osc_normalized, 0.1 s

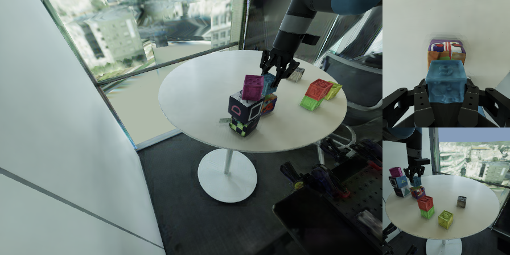R 508 77 144, 0 24 -97, -100 1 0, 46. Camera 151 532 460, 65 -23 -72, -42 -90 -10

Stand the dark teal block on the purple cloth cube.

[0.001, 0.000, -0.030, 0.000, 0.000, 0.000, 0.87]
